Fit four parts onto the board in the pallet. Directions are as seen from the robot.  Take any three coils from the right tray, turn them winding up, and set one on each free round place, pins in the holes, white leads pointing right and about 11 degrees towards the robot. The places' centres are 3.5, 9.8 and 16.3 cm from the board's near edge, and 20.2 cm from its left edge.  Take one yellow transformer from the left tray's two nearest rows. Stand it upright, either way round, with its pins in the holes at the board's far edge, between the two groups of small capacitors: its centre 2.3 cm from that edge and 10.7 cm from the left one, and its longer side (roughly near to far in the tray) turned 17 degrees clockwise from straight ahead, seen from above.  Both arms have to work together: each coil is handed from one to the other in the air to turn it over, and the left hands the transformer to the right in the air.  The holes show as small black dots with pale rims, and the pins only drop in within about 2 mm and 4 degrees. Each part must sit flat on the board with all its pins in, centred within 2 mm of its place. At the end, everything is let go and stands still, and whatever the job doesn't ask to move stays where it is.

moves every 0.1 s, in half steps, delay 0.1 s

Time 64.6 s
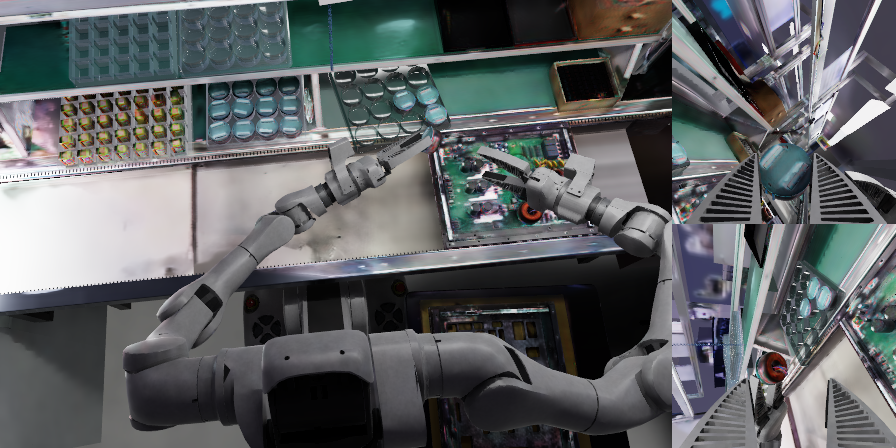C573 R571764366427537558530593479081e610723248 L543768384587483546517422440056e415750285

R462462491503504536500 L516446460496506458500
R464460494504504533500 L514452466496506463500
R467458496504504530500e500498484 L512456469498504466500
R475470497504502521500e504488488 L509466480500502477500
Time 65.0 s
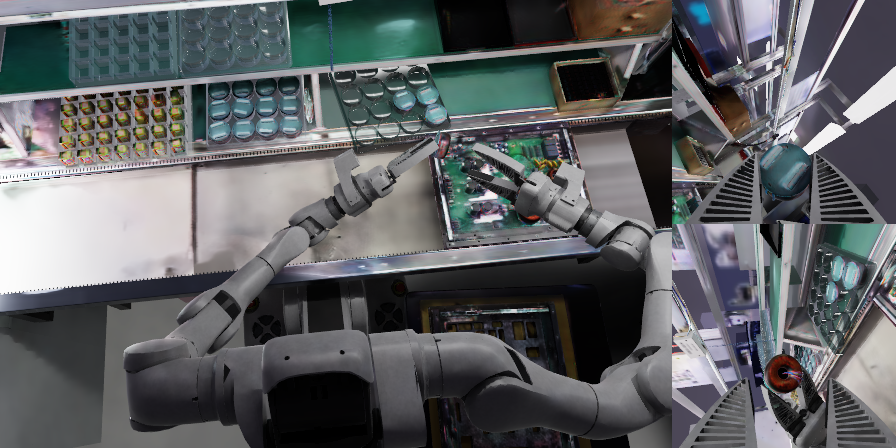C573 R564755364422515561504598482081e609724244 L547757375581459542490420441056e424753283

R484490493500500512500 L506478487500502484500
R491494496501500506500 L501486497499502491500
R495494499 L500492500
L498492501e502504492
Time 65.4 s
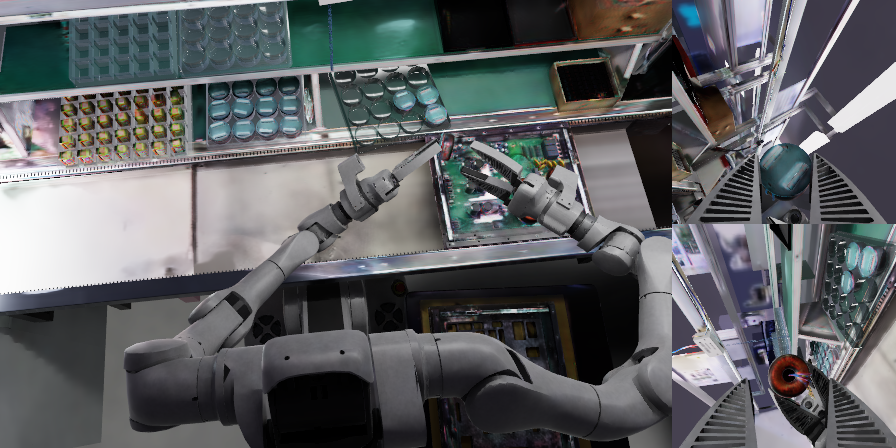C573 R562754363422510561499598482081e609724243 L548755374579455542485420442056e428753283

L498494501e502504492
L502496496
L502496496
L498496501
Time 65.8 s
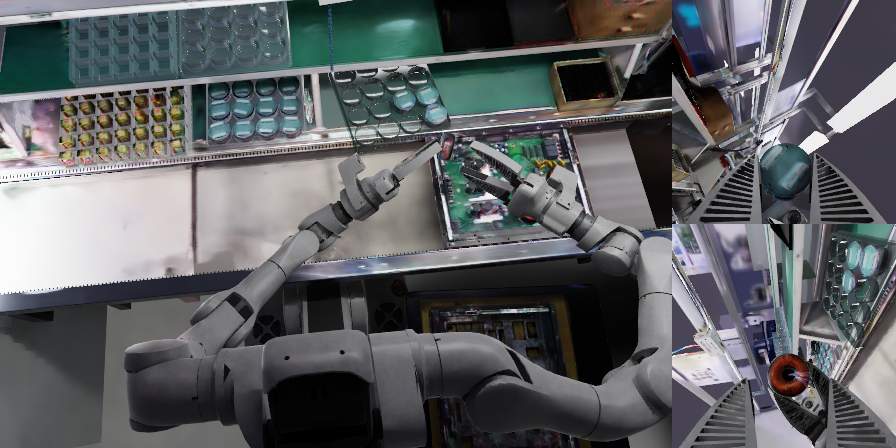C573 R562753363422510561499598482081e609724243 L548755374579454542484420442056e429753283

hold
hold
hold
hold
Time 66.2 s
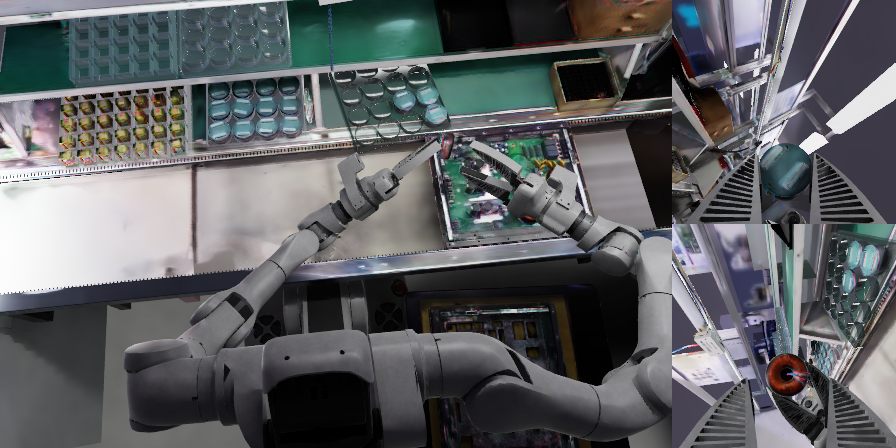C573 R561753363422510561499598482081e609724243 L547754374578454542484420442056e429753283

hold
R498500504
R492502507
R482504516
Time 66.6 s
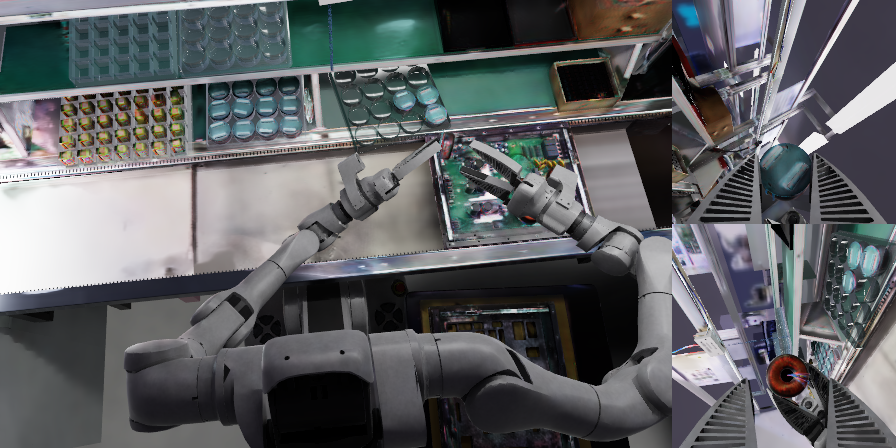C573 R561754364422510561499598482081e610723243 L548754374578454541484420442056e429754283

R475502524e508484514
R471500529e509484515
R468504529
R472502524500500500494
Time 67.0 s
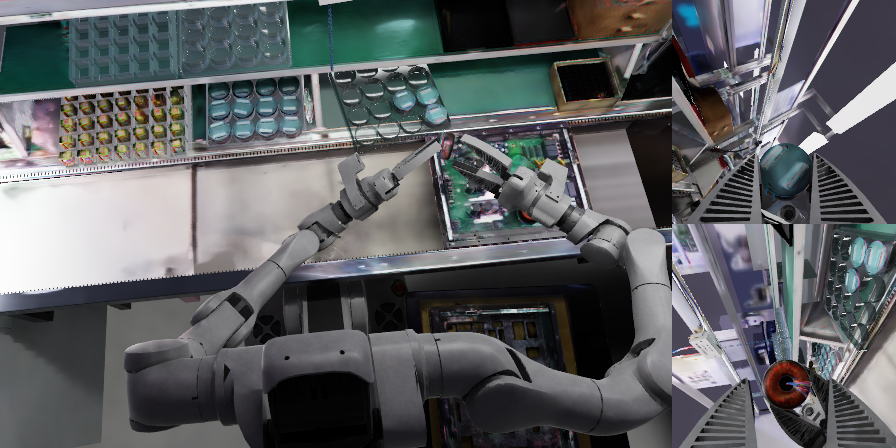C573 R556755368422510562499598482081e610722245 L548755374578454541484420442056e429754283

R479496520502500499494
R486498511500500500493
R491498508
R495500503500500500488
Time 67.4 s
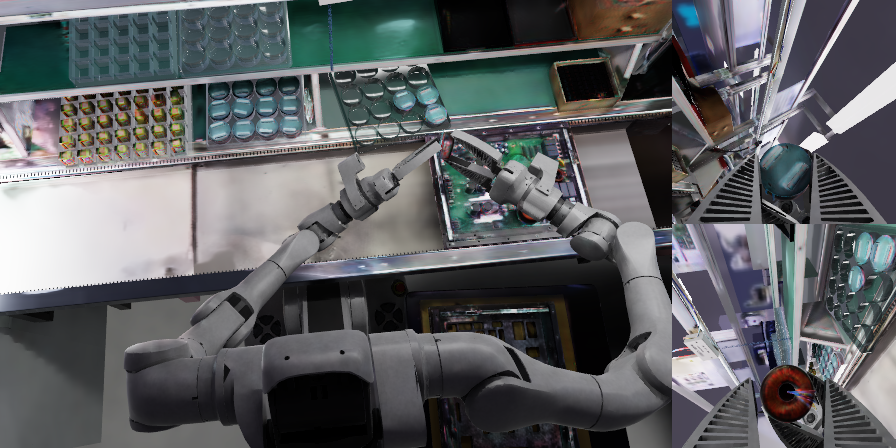C573 R553755372422510562499598482073e610722247 L548755374578454541484420442056e429754283

R498500501500500500488e496510500
R500500500500500500488e496510500
R499498498500498500488
R498500497498498501488
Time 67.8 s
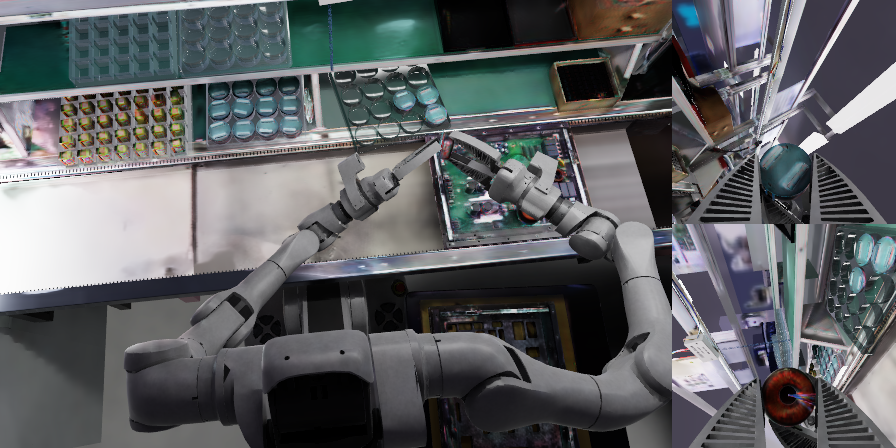C573 R553755372422510562499599483058e610723247 L548754374578454541484420442056e429754283

R498500497498500501494
R498500497498500501494
R498500497500500500494 L498500501500498500521
R497500499500500500504 L498500501500498500521
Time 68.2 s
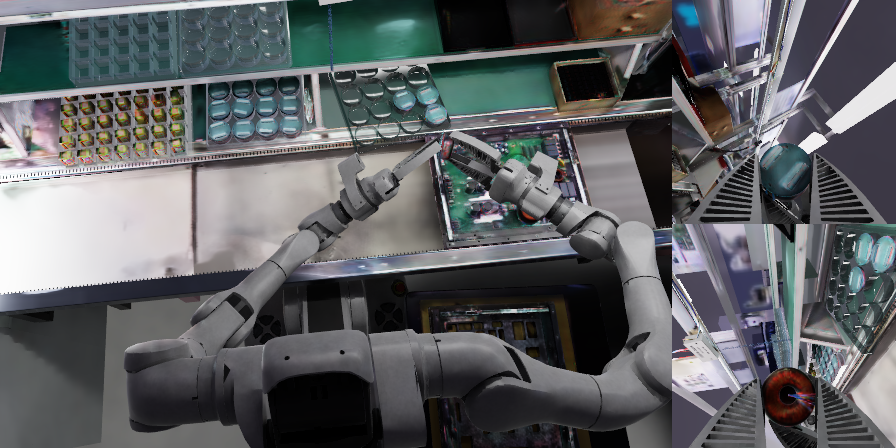C573 R553755372422511562499598482057e610723247 L548754373578454541484420442059e429754283

R499500498 L499502503498500501514
L499502503
hold
R502498503
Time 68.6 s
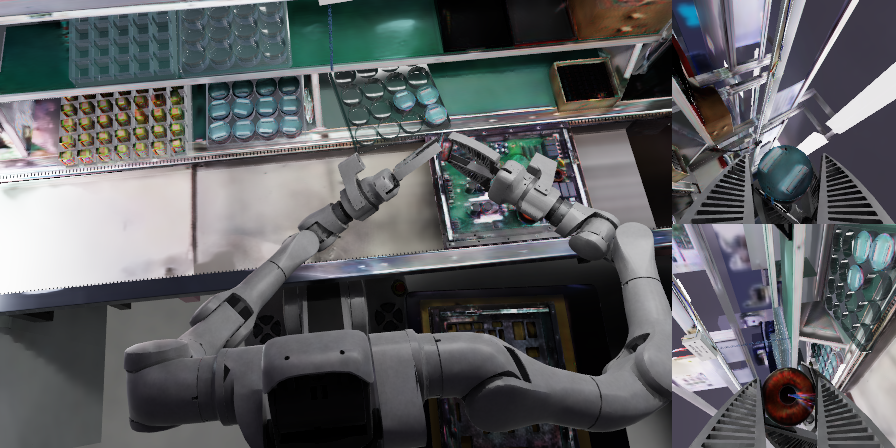C573 R552755371422511562499598482057e610723246 L548754373578454542484420442075e428754282

hold
R507498500501498497500 L497502502499498503500
R513498499501498495500 L492502502499496505500
R526498496502496487500 L479504504497492514500
R534500491501494483500 L470506504495490519500
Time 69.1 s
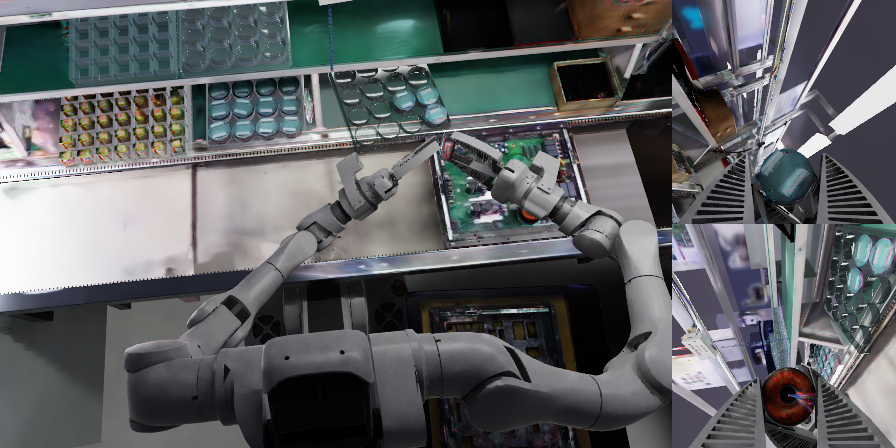C573 R554754371422513561503598483057e611722247 L546754375579457544488419442075e425755280

R542508489501492478500 L449512501495488522500
R543512490500492477500 L434518500494486525500
R530506496500496484500 L451516497497490518500
R523508500501496486500 L452518494498492515500
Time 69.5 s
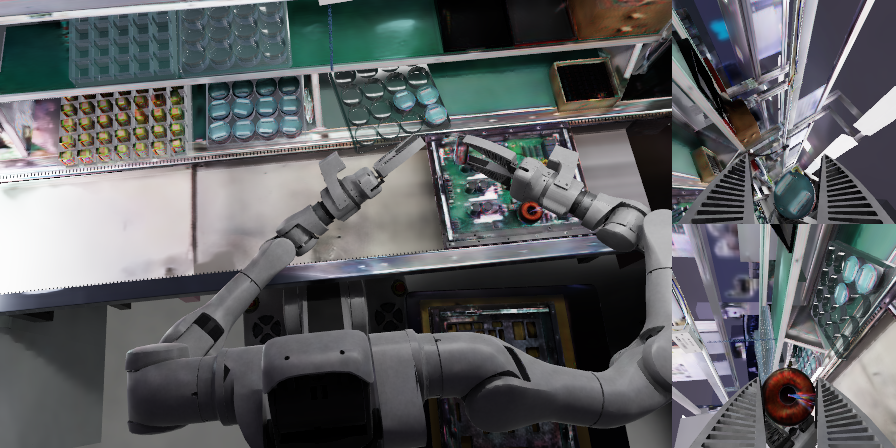C573 R562755370422523558517597484057e612719251 L536756376580470553504416445075e412756271

R523520500500494484500 L439520500497492518500
R527512507501494483500 L427522500495490519500
R525512511501494483500 L428522497495490519494e448490449
R523516512501494483500 L430522496495490519494e453488449
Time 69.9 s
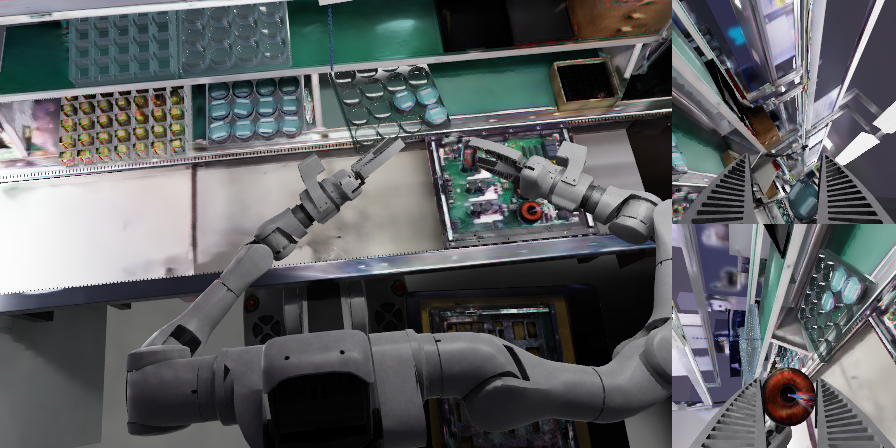C573 R567759370423532555529595485057e613717254 L523759378579480559518417448074e401755264

R522516513503494482500 L433524494493492519500
R514508508503498489500 L459518494496496512500
R514508508501498490500 L457516495497494511500
R521516511501496486500 L443518499496490516500
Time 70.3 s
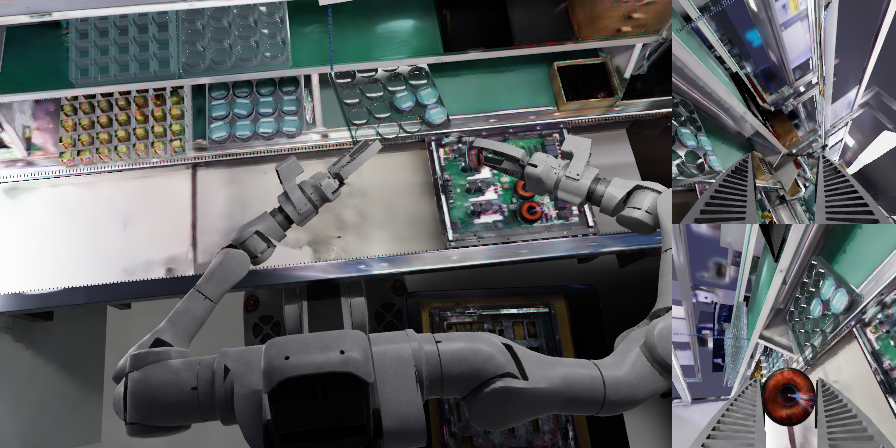C573 R571763372425540552540591487057e613714258 L510762378576491564530418452069e392751256

R524520513502494480500 L428520501495490519500
R516508511503496489500 L457514495496496512500
R517508513503498489500 L457516495496494512496e479486473
R523516514502496485500 L443516499495492515500e476482468
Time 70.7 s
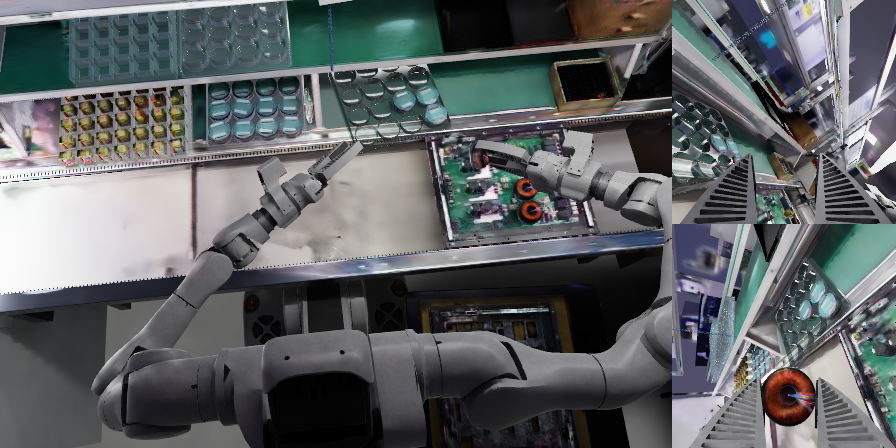C573 R573766372427547550548587489057e613712261 L500765379573499568540420456068e386748252

R526518517503496482500 L432522496495490519500
R517506513502498487500e497506514 L459518494496494512500
R517508513502498487500e497508514 L459516494496494512500
R517510513503494486500 L442516500495492515500
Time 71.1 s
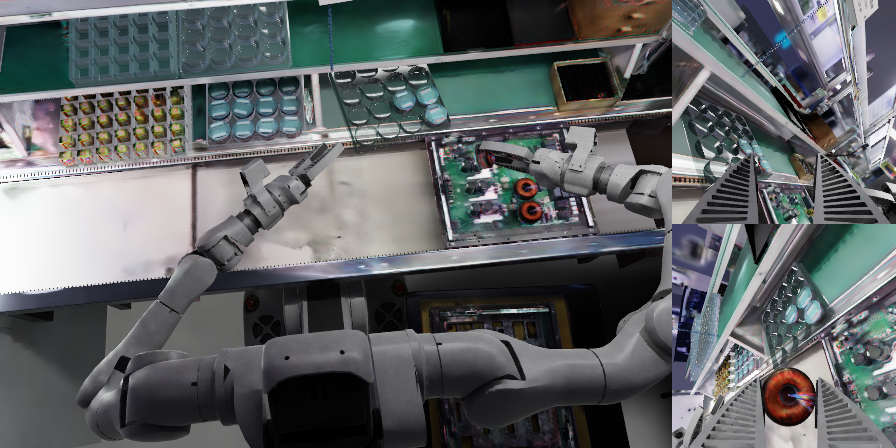C573 R578770374431554549557582490057e613710264 L488767379569508572550423461065e381744247

R521512515504494484500 L430520500495490519500
R518504515503498489500 L460516496497494511500
R517510513503498489500 L460514496497496511494
R523518512502496485500e497506514 L442514500495492515494
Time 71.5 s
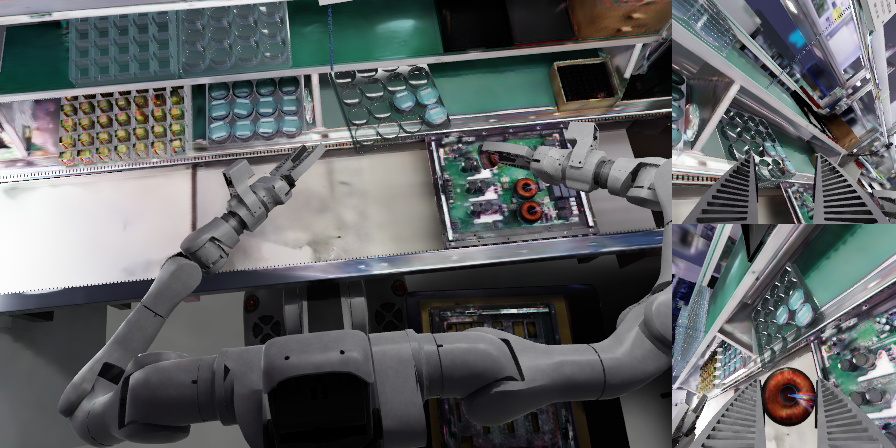C573 R581773376434559547564576493057e613709267 L477770380563516576560427466064e377739243

R525516515503494482500e497508518 L428520501495490519500e478472476
R510498517504496491500 L461516493496494512500e490486480
R510498517504496491500 L461518493496494512500
R519512512502496485500 L443518499495492515500
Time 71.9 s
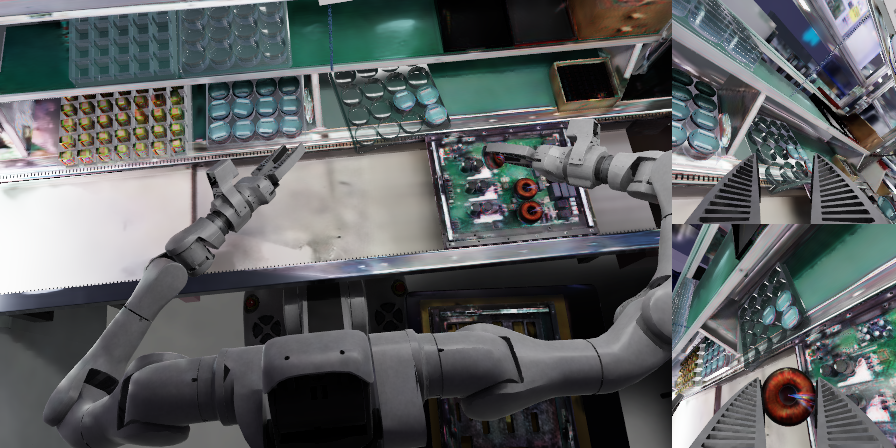C573 R584777377439565545571570495057e613710269 L465773381557524579568433471059e373734240

R526514517504494479500e497506514 L430520500494490518500
R516508511503496486500e495518510 L460516496496494512500
R508502514504496491500 L460516496496496512495
R517512513502496487500 L443516499496492516495
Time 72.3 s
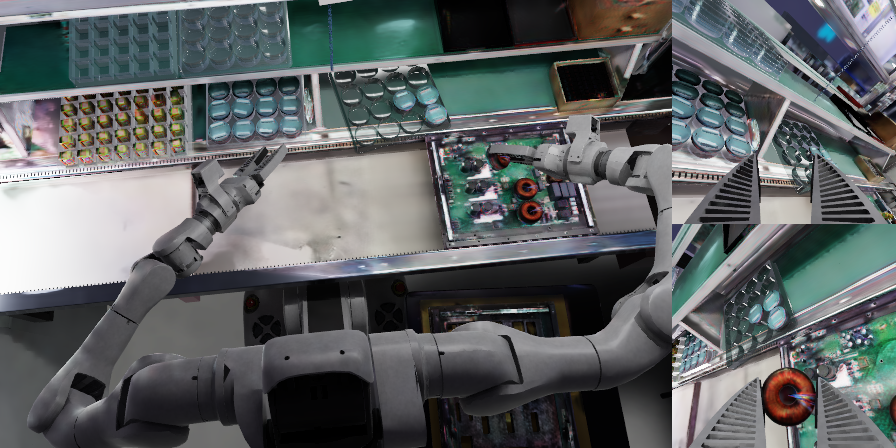C573 R588780379445571544579561499057e612710271 L453776381549532581576439478057e370729238

R525516515503496482500 L430520500495490519500e490480483
R516498518504496488500e494514513 L460516496496494512500e496492486
R516508511502496487500e492520514 L460516496496494512500
R511510514502496487500 L443516499497492514500
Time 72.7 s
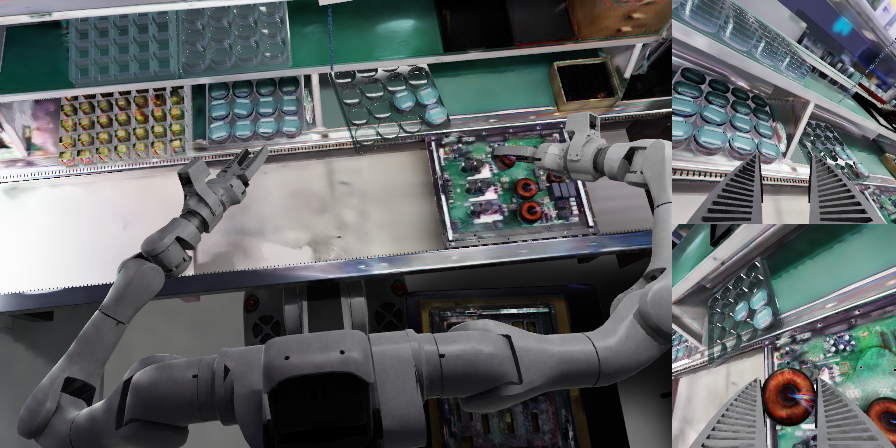C573 R592783380451576543584554501057e612711273 L443778382541538583583446484053e368726236

R519514516504494484500 L430520500494490518500
R517508513503496489500 L457518498496494512500
R515506514503496489500e495512510 L457514498496494512495
R521510515504496484500e493516511 L440516501496492516495
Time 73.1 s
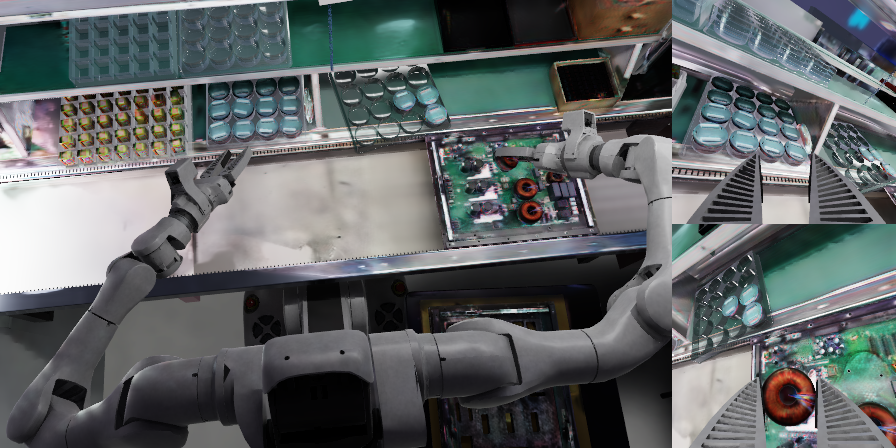C573 R596787381457580541589546504057e612712274 L431780382533543584588454490052e367722235

R517514516504494484500 L428520501495490519500
R511512507501496490500 L455516499496494512500e499498494
R516508511503496489500 L455514499496494512500e501500495
R521510515502496485500 L440516501496490516500
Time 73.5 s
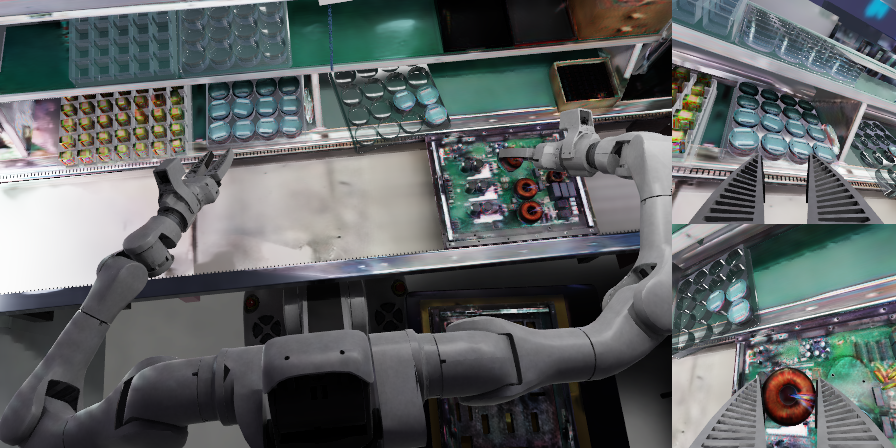C573 R599790383463583541592538507057e611714276 L420783383524548584593462496048e366720234

R525516515503494482500e493512511 L427518502495490519500
R517504516504496488500e494514509 L453512500498494513500
R509508511501496490500 L452512501498494513495
R520518509501496486500 L438516502496490516495
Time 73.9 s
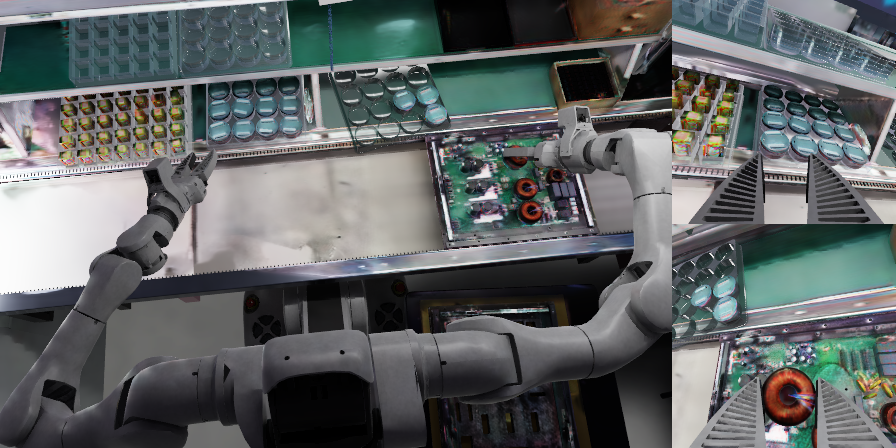C573 R603793385470586541595528510057e610715277 L409786383514552584596471502047e365718234

R525514515503496482500 L424516506495488519500
R514508512503496489500 L455508504497494511500
R513514511502496487500 L459512506497494514500
R520514514504496484500 L454518509496492516500
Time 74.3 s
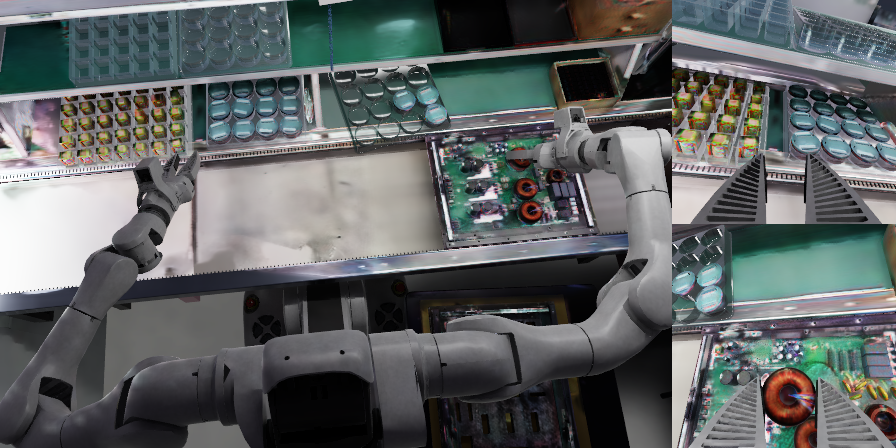C573 R606797386477589540597519513057e609716278 L398789384504555583598481509043e365717235

R519516512504494484500 L453514512496492516500e503514517
R513514506500496488500e492518502 L465506512498494513500e505514511
R512514504501496490500e490520503 L479510512499494510500
R504510507502496492500 L485514514499494510500
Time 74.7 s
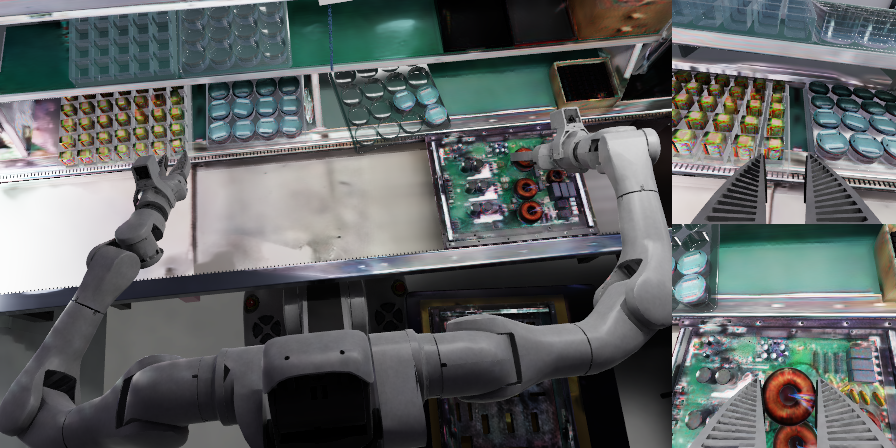C573 R610800387485590541598509516057e609718278 L390792385494558582599491514043e365719238

R505514501502498492500 L486508515499494510500
R508512502500498493500 L488504514500494507500
R507510503500498493500 L490502511501496506500
R506504506 L492502507
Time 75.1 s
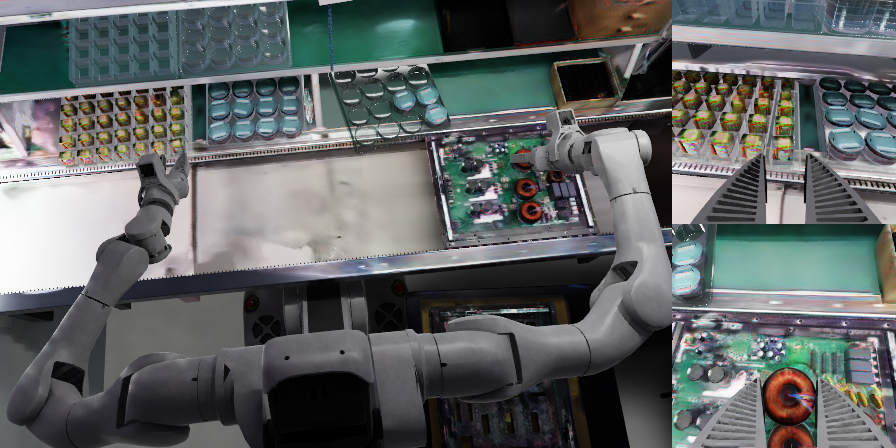C573 R610802387489591540598504518057e608720277 L388795387488558581598496518043e366722242

R507502508502498496500 L495502508500498504500
R510504505501498495500 L498504508499498505500
R508506502 L499504510
R508502505501500495500 L498502508500498504500
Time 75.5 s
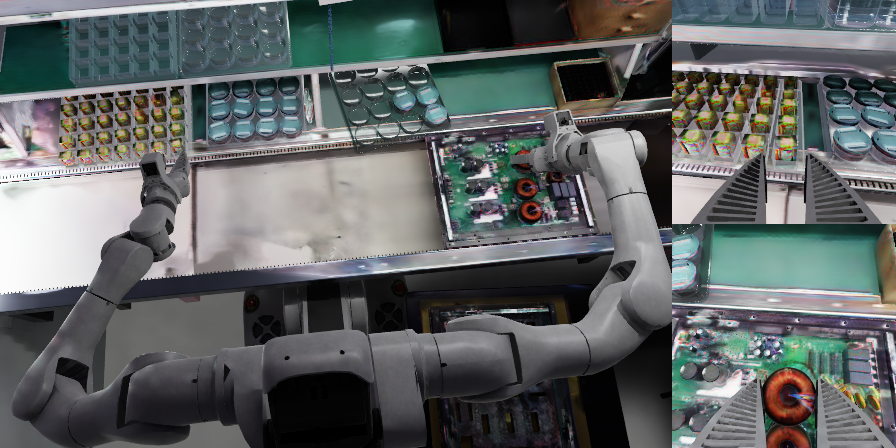C573 R611803387490591540598502519057e608720278 L387797388485558580598499519043e367723243

R506500506 L499500505
hold
R505500501
R505500501
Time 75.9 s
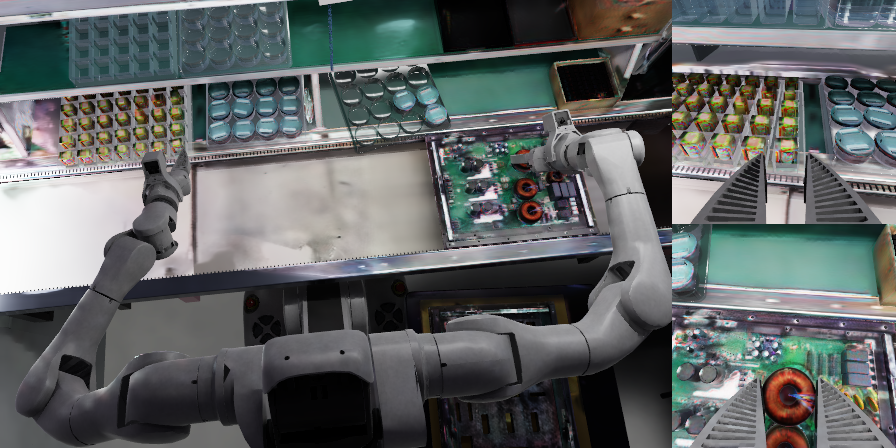C573 R611804388492591541598501519057e608720278 L387797389484558580598500519043e367724245

R505500501
hold
hold
hold
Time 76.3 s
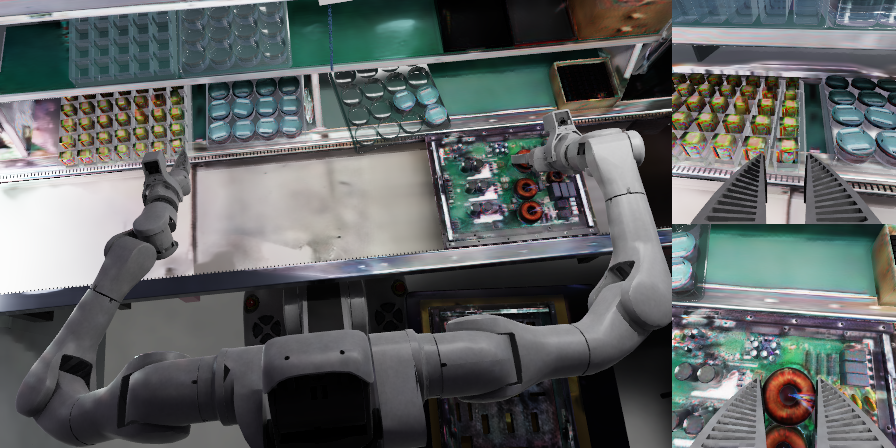C573 R612804388492591541598500519057e608720278 L387797389484558580598500520043e367725245

hold
R500502500 L501500502
R498506501 L500504504
R498510501 L498506508
R498510504 L499506510500498500500
R500508504 L500504512
R501504506 L498502508
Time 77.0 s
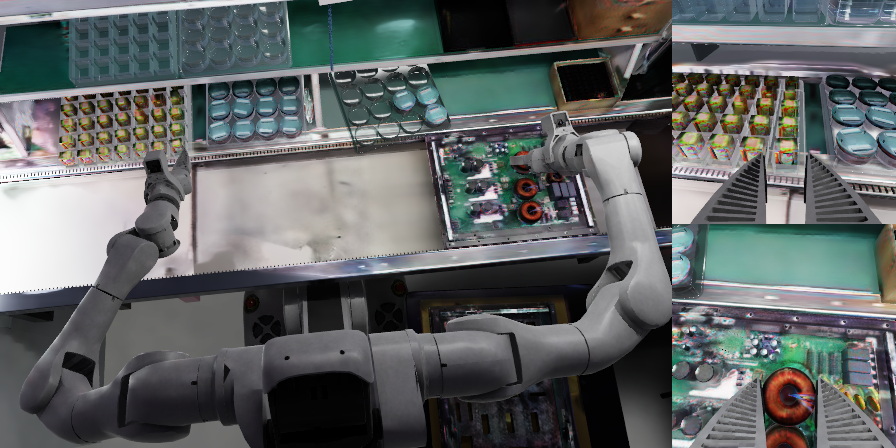C573 R612806388492591541598500519057e607721278 L387798390483558580598501520043e368726246

R502506503 L497504507
R499508503 L499508505
R499510503 L498506508499498498500
R500510500 L500502507
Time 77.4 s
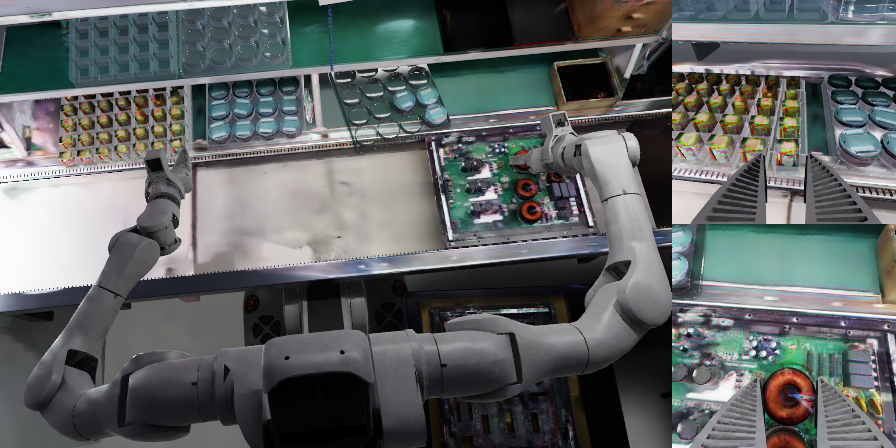C573 R612807388492591541598500519057e607722278 L386799392483558580598501521043e369727247

R501506502 L500504507
R501508502 L500508507
R501512502 L499508510
R500510500 L500504507
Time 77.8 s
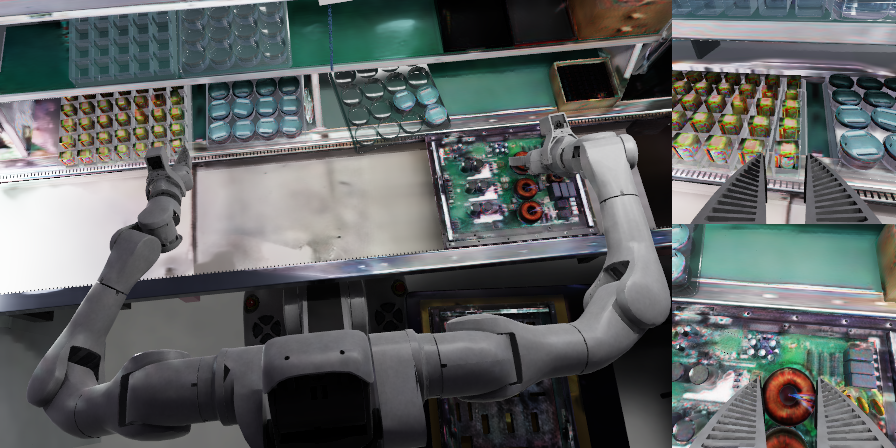C573 R612808388493591541598500519057e607723278 L386800393482558579598501522043e369728248

R499506503 L501504506
R499506503 L502506508500498500500
R498510501 L501508509
R500508500e495514499 L497504507
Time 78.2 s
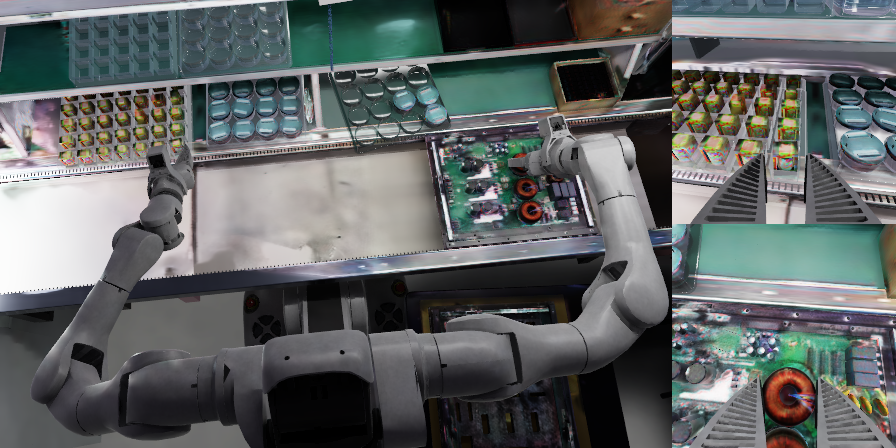C573 R612810388493591541598500519057e606723278 L386801394482558579598501522043e370729250

R502510499e495514499 L497502507
R495512496 L500504507
R497510495 L500504504
R501504497
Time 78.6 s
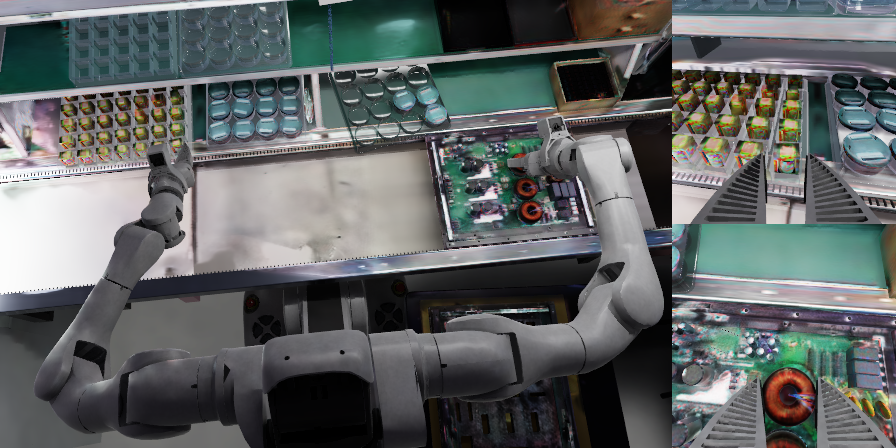C573 R612811389492591541598500519057e605725278 L386801395481558579597501523043e370730251

R502504496
hold
hold
hold
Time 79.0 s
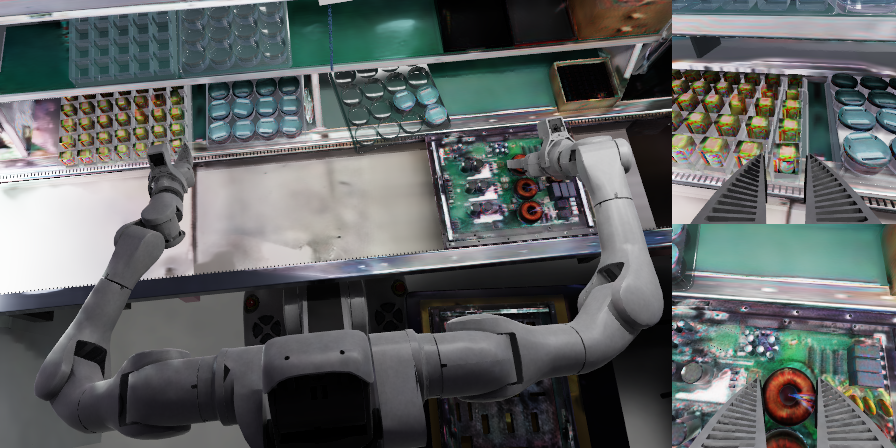C573 R612812388492591541598500519057e605725278 L386802395481558579597501523043e371730251

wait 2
L501500502
hold
R499500503 L499500503
R499502503 L499502505
R499504503 L499504505
R498506501 L500504504
R498506501 L500502504
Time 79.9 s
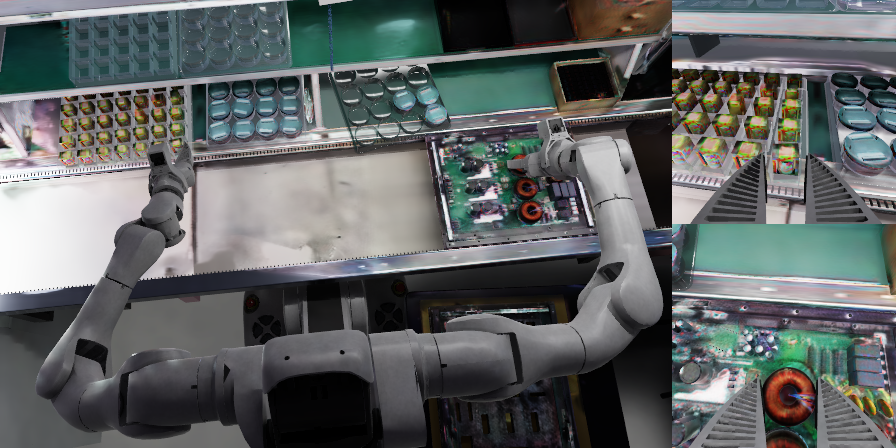C573 R612812388492591541598500519057e605725278 L386803396481558579597501522043e371730252

R500506500 L500502504
R500504500 L499502505
R498504501 L499502505
R499504498 L499500505
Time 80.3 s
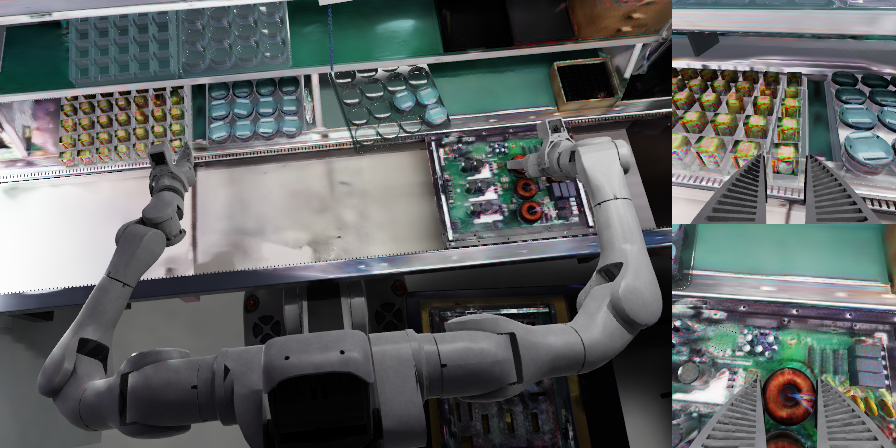C573 R612813388492591541598500519057e605726278 L386803397481559579597501522043e371730252

R500504500
hold
hold
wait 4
R497502499500500500514 L500500500502500499494
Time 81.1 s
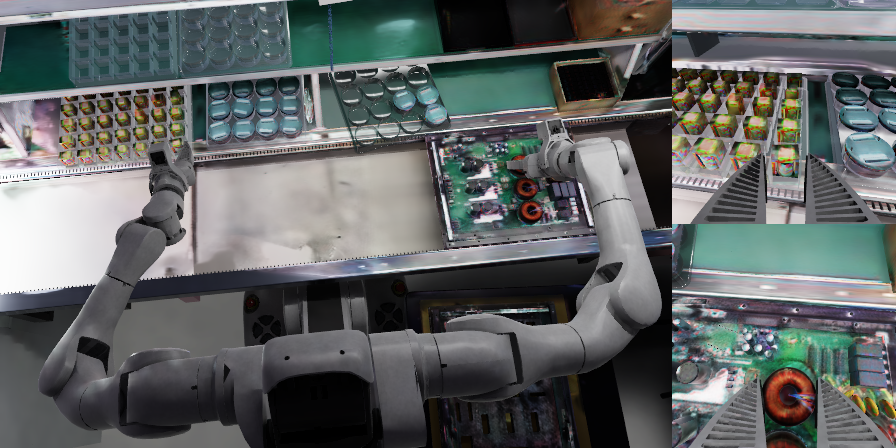C573 R612814388492591541598500519057e605726278 L386803397481558579597501522043e371731252

R499502498500500500508 L500500500502500499494
R500500500 L499504498500500500488
L499500498500500500488
L500500500500500500488
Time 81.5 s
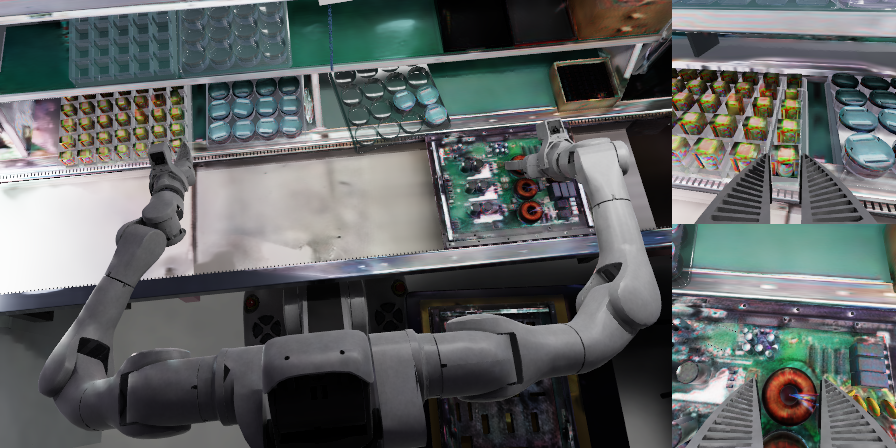C573 R612814388492591541598500519066e605726278 L386803397482558579597500522029e371731252

L500500500500500500492
L500500500500500500494
L500500500500500500494
R500494500 L500492500500500500504
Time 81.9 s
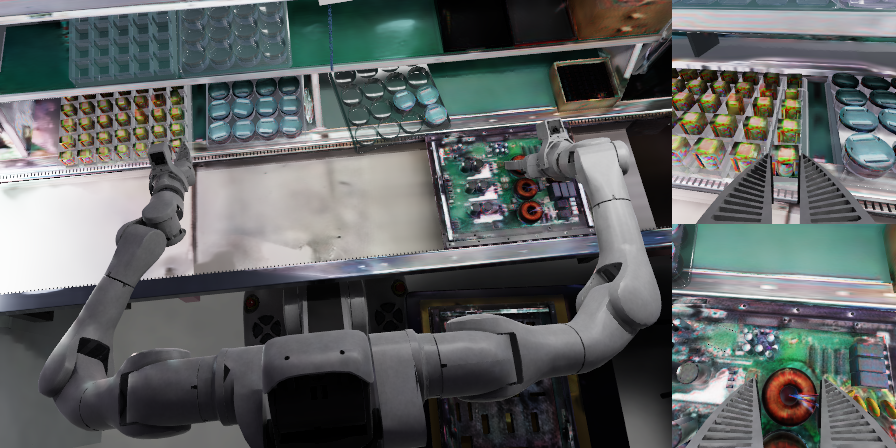C573 R612814388492591541598500519065e605726278 L386803397482558579597500522028e371730252

R500486500 L500482500
R499470498 L503466498500502500500
R495458496501498502500 L506454494498504501500
R480454491499492503500 L522454489498512501500
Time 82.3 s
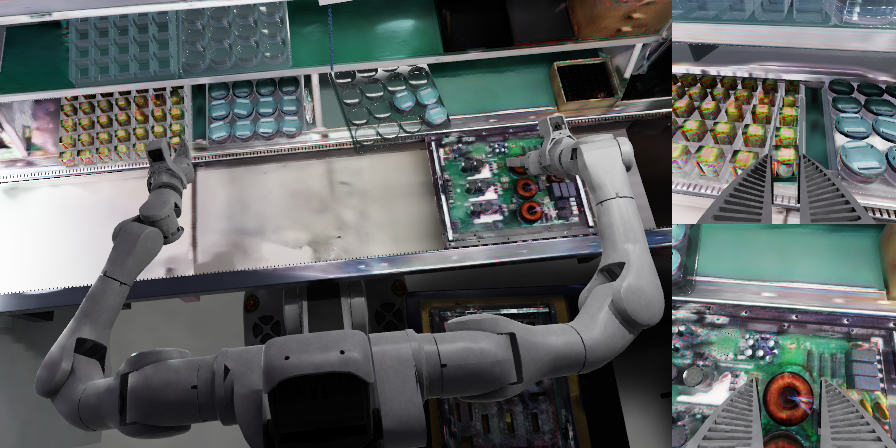C573 R612807390492590543598499519065e606724278 L387797397483558580598499521028e370728251

R466458483498488501500 L537458487499520503500
R448464484499482503500 L554476481499528503500
R435480478499478503500 L561488477498532501500
R448488484501482502500 L544498480498522501500
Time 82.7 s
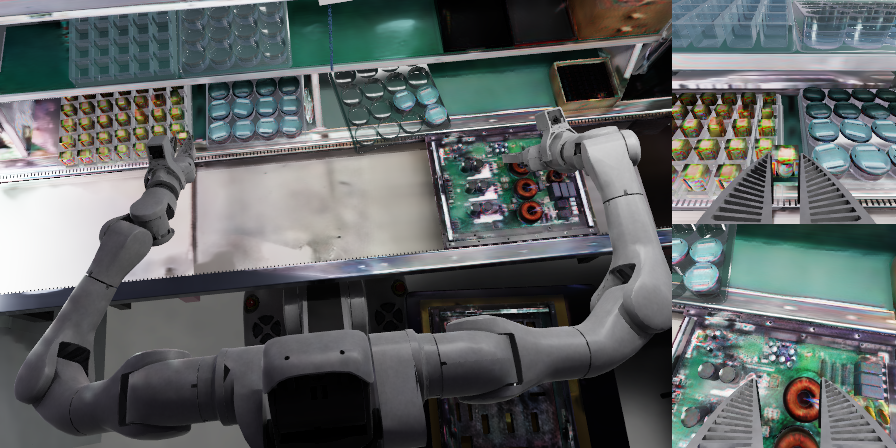C573 R605800388487590542596500528065e608720276 L395790396495557582600500507028e366722249

R445490482501482502500e503502489 L541498482499522503500e493484488
R432490480499478503500e499504491 L555494483499528503500
R438496479498480504500 L550500482498526501500
R442492481499478503500 L547496481498524501500
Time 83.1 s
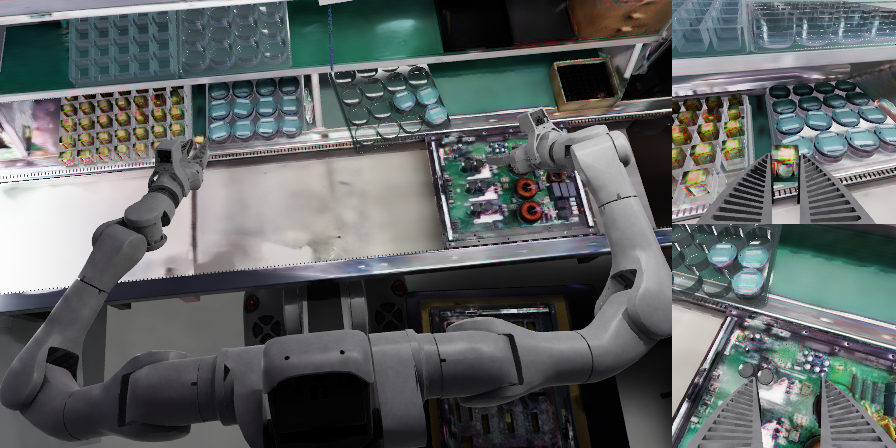C573 R591797385479589540590502543065e609718274 L407790392511558581599500487028e364717247

R436488483501476502500 L552492482500528500500
R442488486501478502500e498508497 L547492485501526502500
R442486486501478502495e495514499 L546492486501524502500
R430484484502478503495 L555494483501528502500e498496501
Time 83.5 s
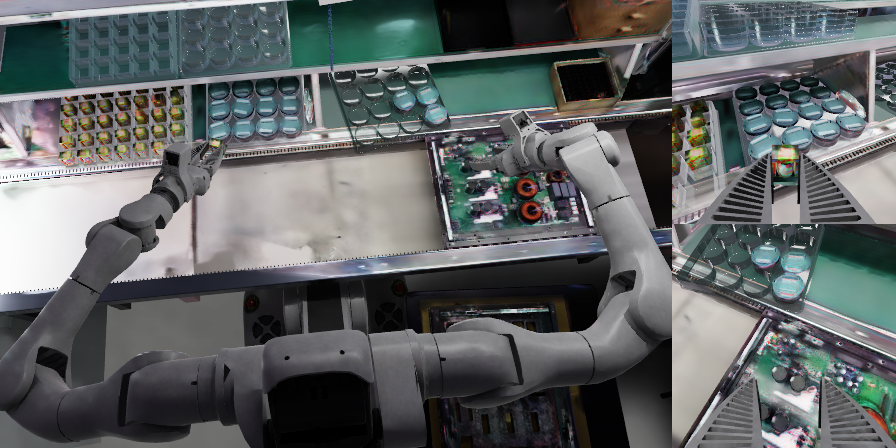C573 R582795382473589537584502555064e610717273 L416789389524558578596500471028e363713247

R439484488502480503500 L548490487501524502500e501502502
R441486487502478503500 L550492486500524500500
R436484487503476501500e495508508 L558490484500528500500
R443482490503480501500e492516510 L547490488500524500500
